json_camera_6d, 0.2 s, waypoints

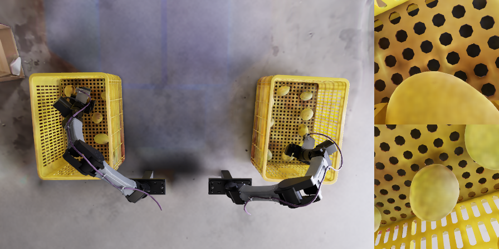R 554 151 1405, -3 7 100, 92 39 0, 82. L -529 -139 1432, -1 -56 83, 93 29 21, 62. Camera 1500, 0 14 -99
{"right": {"position": [0.554, 0.151, 1.405], "rotation": [0.388, -0.918, 0.078, 0.921, 0.389, -0.002], "gripper": 0.082}, "left": {"position": [-0.529, -0.139, 1.432], "rotation": [0.358, -0.774, -0.523, 0.934, 0.293, 0.206], "gripper": 0.062}}

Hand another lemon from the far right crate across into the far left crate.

{"right": {"position": [0.550, 0.162, 1.410], "rotation": [0.386, -0.912, 0.140, 0.921, 0.388, -0.009], "gripper": 0.083}, "left": {"position": [-0.524, -0.137, 1.448], "rotation": [0.366, -0.784, -0.502, 0.931, 0.313, 0.189], "gripper": 0.056}}
